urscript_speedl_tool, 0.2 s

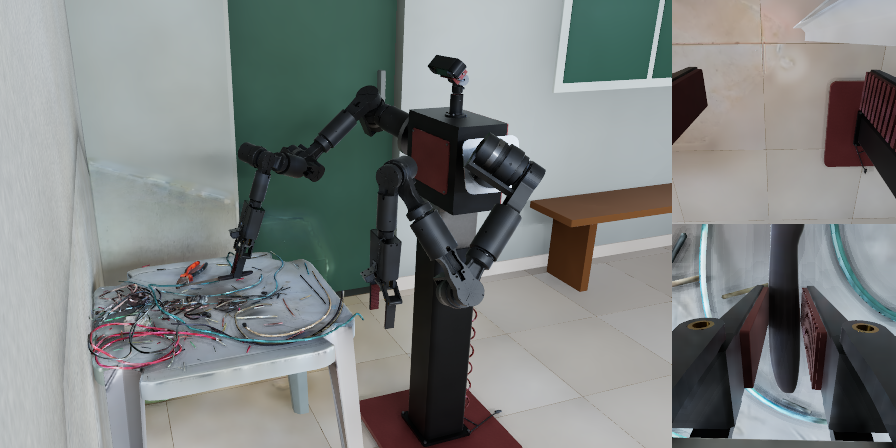R -307 796 1754, -28 95 -12, -39 0 92, 20. L 110 734 1342, -2 100 2, -32 -2 95, 86. Camera 838, 0 34 94, 100 0 0

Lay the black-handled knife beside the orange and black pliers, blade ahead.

speedl(in_tool([-0.006, -0.003, 0.027, 0.00, 0.00, 0.00]), a=5) # right
rq_move(255) # right
speedl(in_tool([0.000, 0.000, 0.000, 0.00, 0.00, 0.00]), a=5) # left
rq_move(0) # left
